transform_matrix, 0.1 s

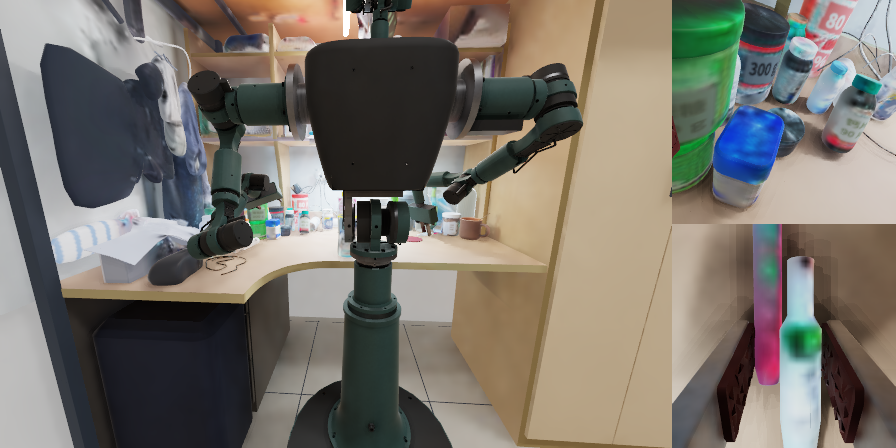R 576 -306 14, 16 -31 -94, -89 -45 0, 24. L 405 407 173, 93 -2 -36, 11 -94 33, 86. Camera -646 57 304, 98 6 -20, 6 -100 0
right matrix: 0.424 -0.892 0.159 0.576 -0.837 -0.452 -0.307 -0.306 0.346 -0.003 -0.938 0.014; gripper: 0.024
left matrix: 0.346 0.105 0.932 0.405 0.341 -0.940 -0.020 0.407 0.874 0.325 -0.361 0.173; gripper: 0.086

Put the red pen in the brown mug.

right matrix: 0.423 -0.892 0.159 0.569 -0.837 -0.452 -0.307 -0.316 0.346 -0.003 -0.938 0.038; gripper: 0.000
left matrix: 0.347 0.106 0.932 0.405 0.341 -0.940 -0.020 0.408 0.874 0.325 -0.363 0.171
